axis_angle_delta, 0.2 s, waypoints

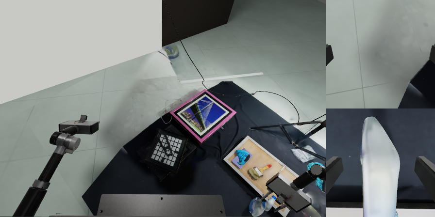R 262 -563 169, -32 38 -87, 77 64 -1, 62. L 634 408 362, 72 1 -70, -2 -100 -3, 82. Base. Camera 147 0 1107, 62 0 -78, 0 -100 1

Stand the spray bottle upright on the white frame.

right position: -0.1 0.1 -0.3; rotation: -0.63 -0.33 -0.70 0.2; gripper: 2.2
left position: 0.0 0.0 0.0; rotation: 0.12 -0.98 0.14 0.1
base: 0.0 0.0 0.0
